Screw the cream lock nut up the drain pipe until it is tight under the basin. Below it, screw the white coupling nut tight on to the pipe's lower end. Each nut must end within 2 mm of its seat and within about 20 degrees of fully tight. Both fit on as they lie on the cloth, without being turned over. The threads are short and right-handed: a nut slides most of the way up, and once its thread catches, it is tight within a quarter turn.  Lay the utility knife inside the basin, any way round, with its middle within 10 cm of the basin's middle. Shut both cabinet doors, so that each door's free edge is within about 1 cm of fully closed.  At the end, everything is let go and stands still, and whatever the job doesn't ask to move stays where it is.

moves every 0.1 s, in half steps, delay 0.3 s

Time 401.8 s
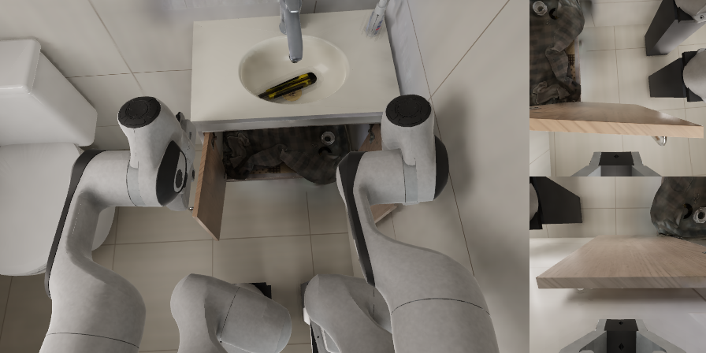C571 R581694321532595500497501600000e544618205 L453693316506600497497497400000e453625199

L484502500505504505500
L484502500505504505500
R502502502 L484502500503504505500
R502502502 L486502499
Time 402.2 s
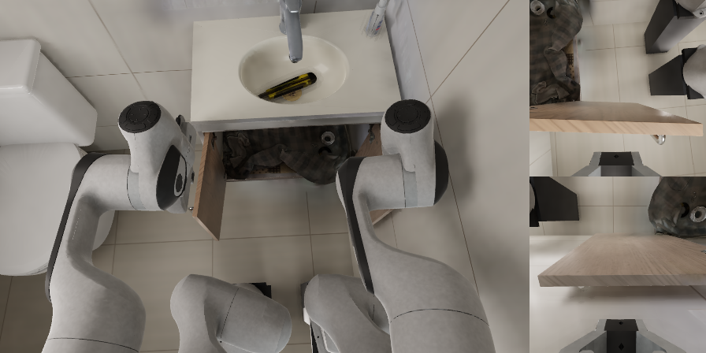C571 R581693320532595502496499600000e544620203 L453694316506600498496498400000e453626197

R502502502 L490502500
R502502502 L496500499
R502502502
hold
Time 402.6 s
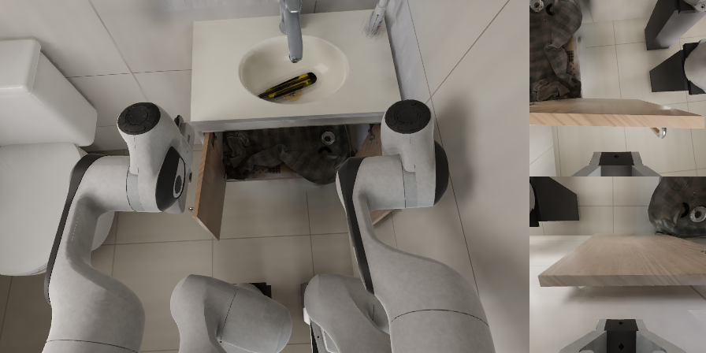C571 R581693320532595502496499600000e544620203 L451694316504600499494499400000e453626197

hold
hold
hold
R502496502
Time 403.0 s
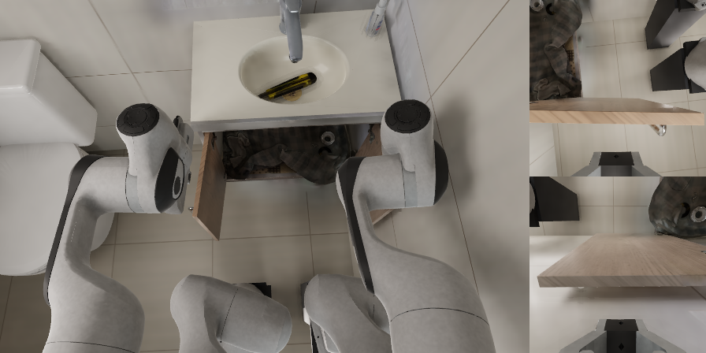C571 R581694320532595502496499600000e544619203 L451694316504600499494499400000e453626197

R502496502
R502496502
hold
hold
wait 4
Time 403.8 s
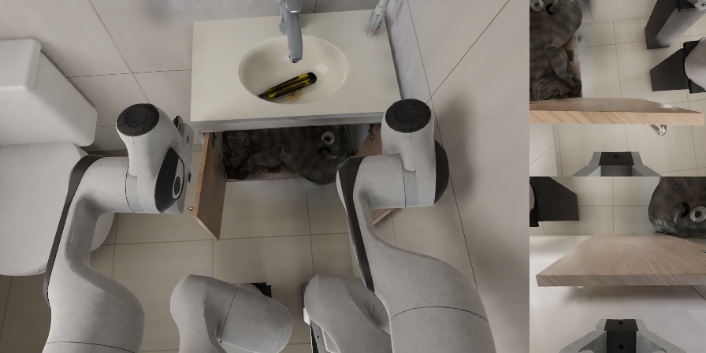C571 R581694321532595502496499600000e544619204 L451694316504600499494499400000e453626197

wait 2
R500506498 L500506500
R500512498 L500512500
R500518498 L502518500
R500522498 L500522502
R500522498 L497520503
R500524498 L495522503
R498526498 L495522503
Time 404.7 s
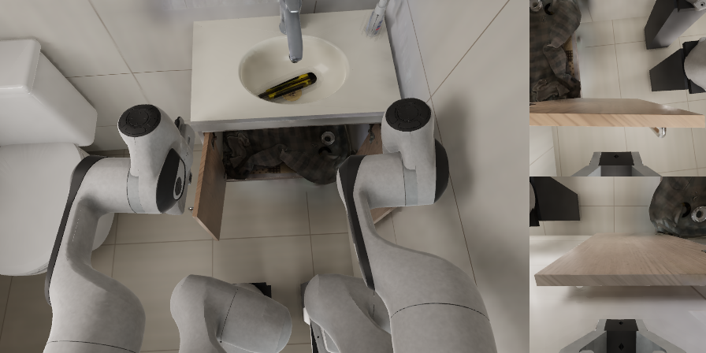C571 R581695321532595501496500600000e544619205 L451695315504600499493499400000e453626197

R499528496 L493524503
R499526496 L493522503
R497526495 L493524503
R497526495 L493524503
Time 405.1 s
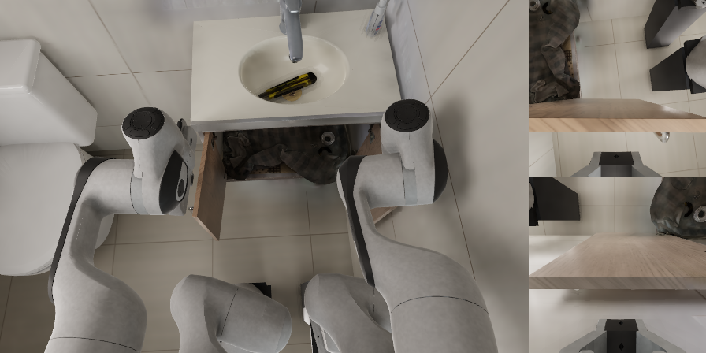C571 R582697321532595501496501600000e544618206 L452698315504600499493499400000e453626197

R497526497 L493524503
R495528497 L495524503
R495528497 L495526503
R495530495 L495526503
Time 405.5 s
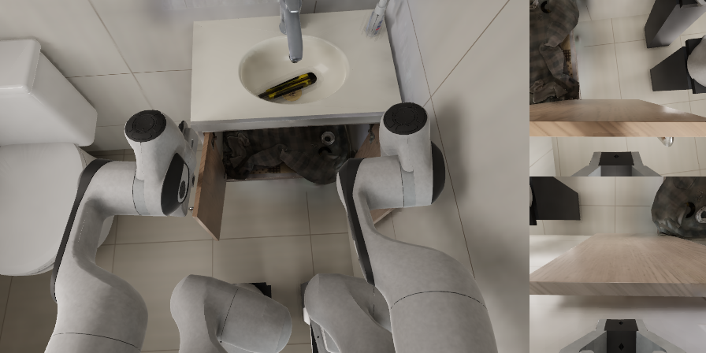C571 R582699321532595501495501600000e544617207 L452700315504600499493499400000e453626198

R495530495 L496526501
R495524495502506498500e512500501 L494522501
R495524495502506498500e514498501 L494522501
R495524497504506499500 L496522501
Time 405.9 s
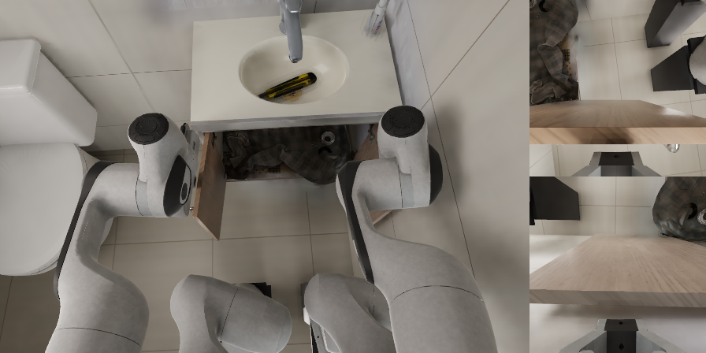C571 R581702321532595501494501600000e544617208 L452703315504600499492499400000e453625198

R490528500 L496524501
R488530499 L498526502
R488526499 L495522503e492500506
R488518499 L495516503e491500504
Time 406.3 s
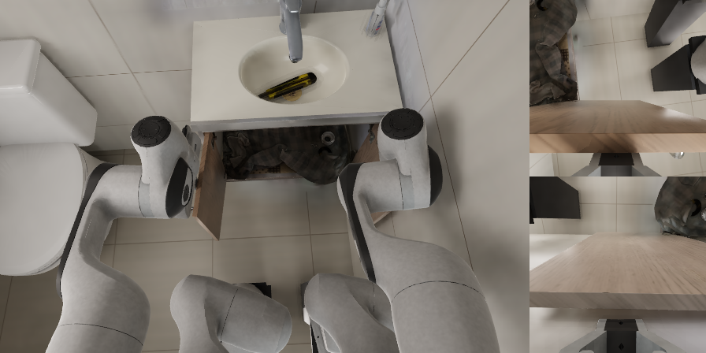C571 R583704321533595500495501600000e544616209 L453705315504600499492499400000e453625199

R488514499 L495510503
R488510499 L499506504
R488510497 L499504504
R488510497 L501504504
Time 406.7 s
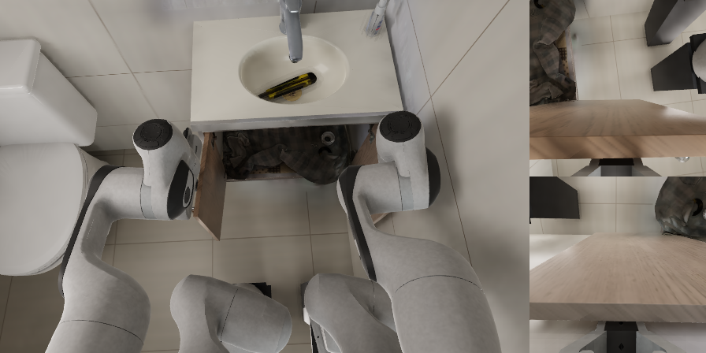C571 R582706321532595500495501600000e545616210 L452707315503600498492499400000e453625199

R488508497 L501504504
R490504498 L501502504
R494502499
hold
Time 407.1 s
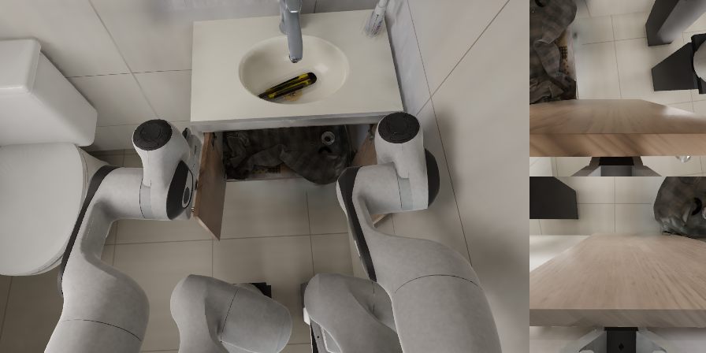C571 R582707321533595501497500600000e545616210 L452708315503600499493499400000e453625199

hold
hold
hold
hold
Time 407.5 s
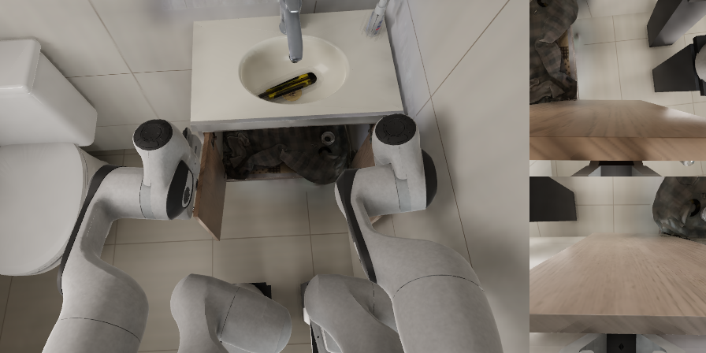C571 R581708321532595501497500600000e546616210 L452708316504600499494499400000e452625200

hold
hold
R494504499498504500500 L506504499500496500500
R486510497498508500500 L513508499500492500500
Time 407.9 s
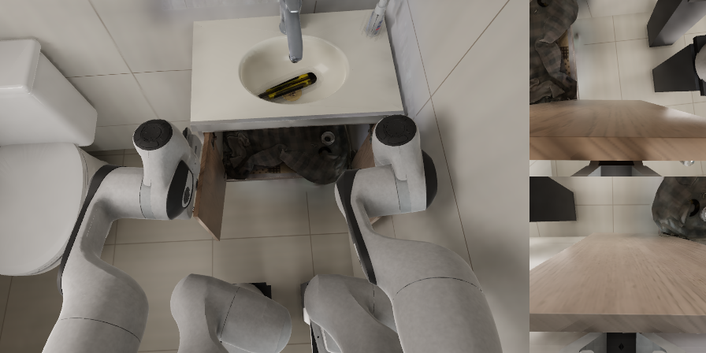C571 R581708321532595502497499600000e546616210 L452708316504600499494499400000e452625200

R474512498499518506500 L527512498500482500500
R462512498498526510500 L540514497500474500500
R453510500498530516500 L548510496500468500500
R449506499496532518500 L552508497500466498500
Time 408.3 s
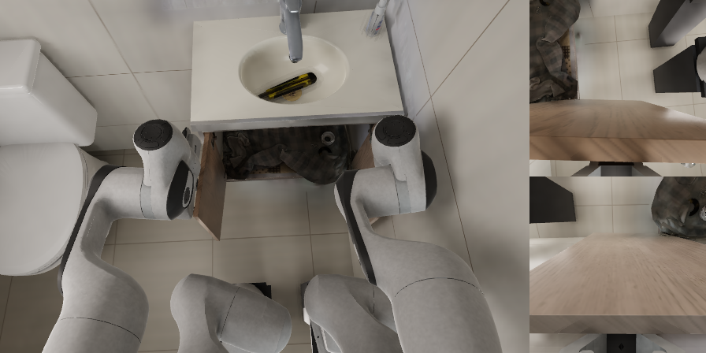C571 R580708320532595502499499600000e546616209 L453708316504600499497499400000e452625200

R449504501496532520500 L554506498499464496500
R450502503496534520500 L551504499499464494500
R451498507498534520500 L551504501499464494500
R451496509498534520500 L549504503499464494500
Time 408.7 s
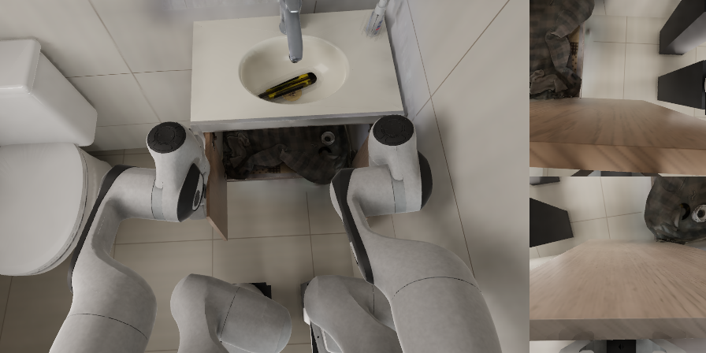C571 R575710320525597500514496599000e547616209 L459709316503600501514500401000e453624200

R450496513498534520500 L548504505499462494500
R449496515498532520500 L548504507499462494500
R451496518498532520500 L547504511500462492500
R452496520498532520500 L546504512500464492500e511488517
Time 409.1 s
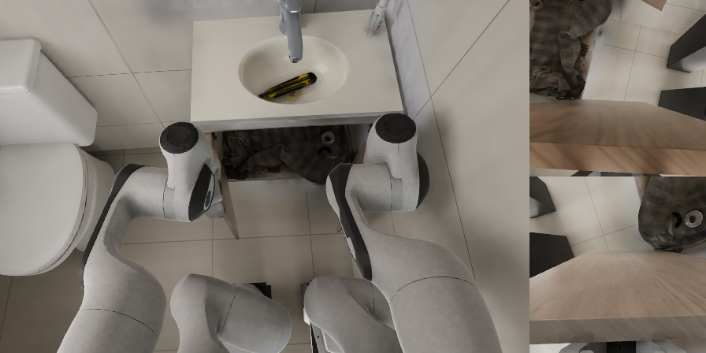C571 R569710320515599500531495595000e548616210 L465710317504600502532500405000e455623201

R452496522500532518500 L544506514502464492500
R453496526502532519500 L546504514502464492500
R455496529504532517500 L546504516502464492500
R456496533506532518500 L545504518502464492500
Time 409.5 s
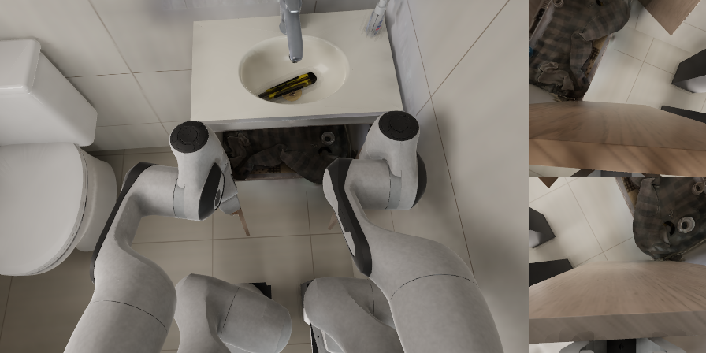C571 R564710321507600500544497590000e548616210 L470710319506600504547501412000e456621203

R457498535508532518500e509490525 L543504520502464490500
R459500536508532518500 L542504522505464489500
R461500536509532516500 L538504523505464489500
R465502535510532519500 L538504523507464489500
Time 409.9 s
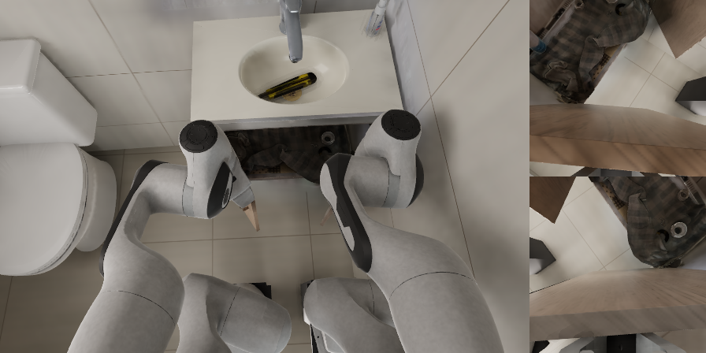C571 R558710324499600504559498581000e549615211 L475710322508599508563501423000e457620206

R470504534511532517500 L534504524507466487500
R472504533511532517500 L534504524509466488500
R472506533511534515500 L529504525511466488500
R474506533513534515500 L529504525511468488500
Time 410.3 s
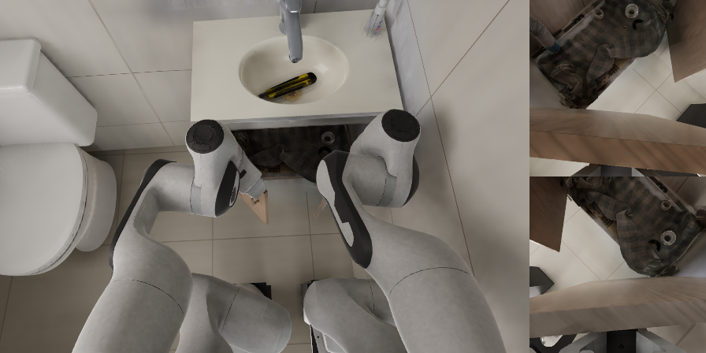C571 R554709328493599511571498570000e550615212 L480710326510599514576501435000e459618209

R474506535513532515500 L525504524513468489500
R474506535513532513500 L523506526513468489500
R476506536514532511500 L519506527513466489500
R476506536516532512500 L517506526515466489500
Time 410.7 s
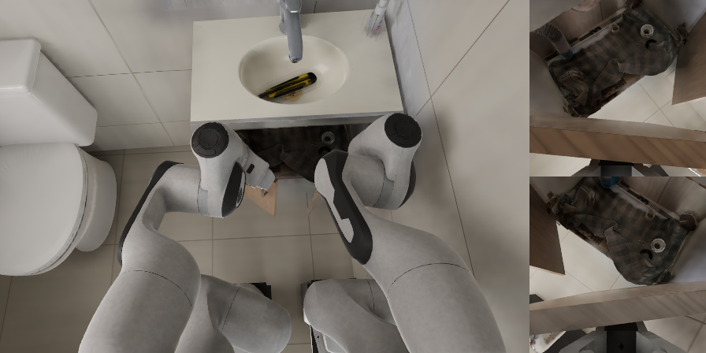C571 R552709332489598518581498559000e550614213 L483710330512597521584501447000e460616211

R477508538516530512500 L512506527514466491500
R479508538516530512500 L508506528516468493500
R479508538518530510500 L506508530516468493500
R481508539518530510500 L503508531516468493500
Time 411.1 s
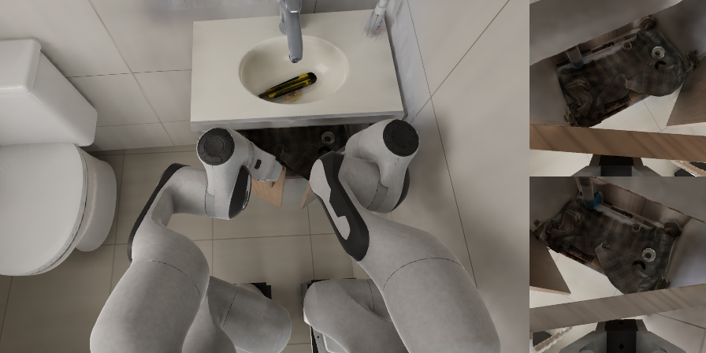C571 R550709336488595528589498545000e550614214 L486710335513594531592500460000e462615214

R481510539521530509500 L501510533518468494500
R485510542521528509500 L498510534520468494500
R486512542521526509500 L496512534520470494500
R487512538519522506500 L493512529517474496500
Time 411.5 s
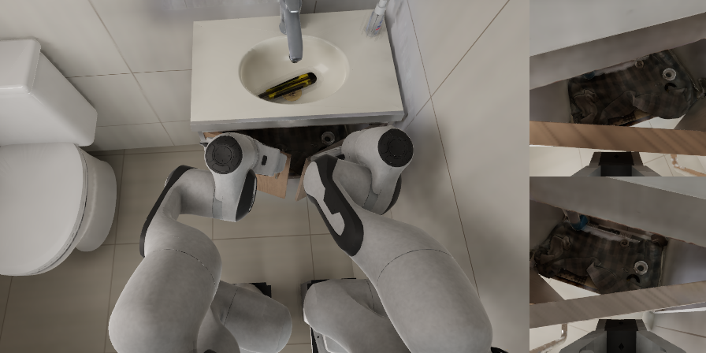C571 R548709341488591540595498532000e551613217 L488710340511590542597500475000e467613218

R490512535515518505500 L492512525515480497500
R491514531513516505500 L491512521513482499500
R493512529511514505500 L492512519512484501500
R496512526509512504500 L490510516508486500500
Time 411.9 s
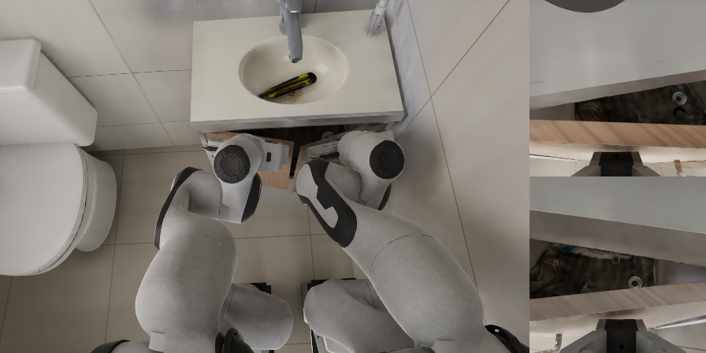C571 R547709346491584553598499519000e552611223 L488710345507584554599499489000e474610224

R499512524507512504500 L491510514508488500500
R499512522507512504500 L491508512508488500500
R500510520506510501500 L492508510506490501500
R500510518504508501500 L492508508504492501500
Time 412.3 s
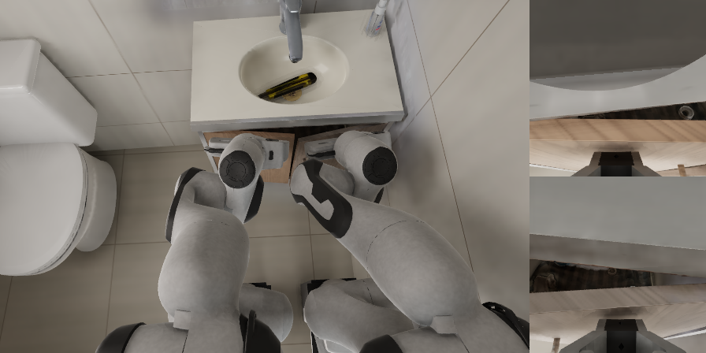C571 R546710349493581559599499514000e553610228 L488710348504581559600499495000e479609229

R499510514502506502500 L491506504502494500500
R499508512 L491506504
R499508512 L491504502
R500506510 L491504502
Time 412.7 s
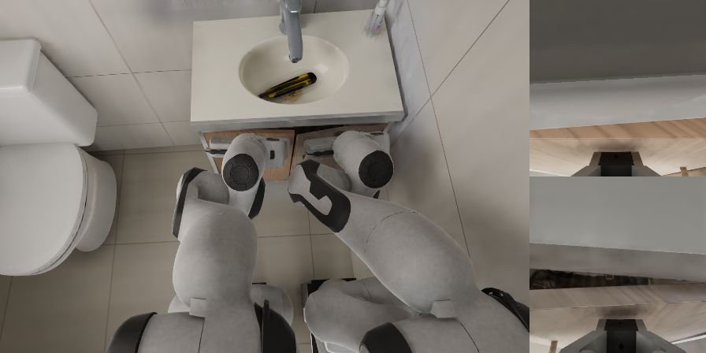C571 R546710350494579561599499511000e554609232 L488711349502579561600500498000e483609231

R500506510 L494504501
R500504510 L496502501
R500502508
R501500506
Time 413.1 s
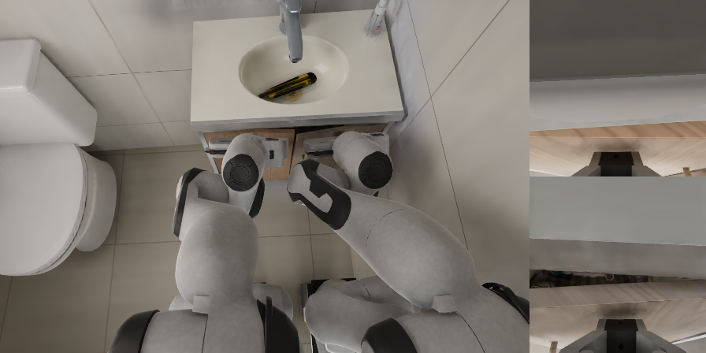C571 R546711350494579562600500509000e554609233 L487711349501579561600500499000e483609232

hold
hold
hold
hold
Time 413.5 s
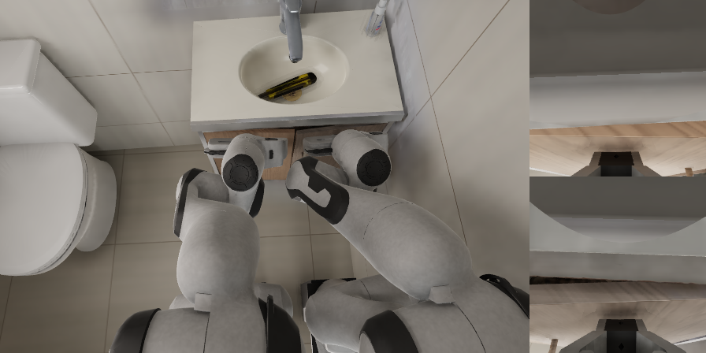C571 R546711352494579561600501508000e554609235 L487711349501579561600500500000e484609232

hold
hold
hold
hold
